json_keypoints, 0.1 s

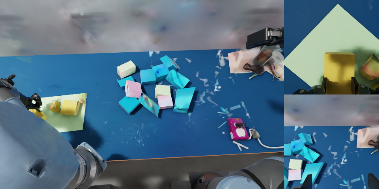R 372 -348 425, 48 -2 -87, -1 -100 2, 88. L 337 442 74, 4 3 -100, 72 -69 1, 40. Camera 61 -3 774, 45 -3 -89, -5 -100 1
{"right": {"points": [313.4, -345.2, 530.2, 372.0, -294.1, 424.1, 371.1, -401.6, 426.3]}, "left": {"points": [332.6, 439.2, 193.8, 359.0, 421.6, 74.2, 315.9, 463.2, 73.6]}}

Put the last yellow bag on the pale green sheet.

{"left": {"points": [332.8, 439.2, 176.1, 353.2, 427.2, 56.4, 321.8, 457.6, 56.0]}}
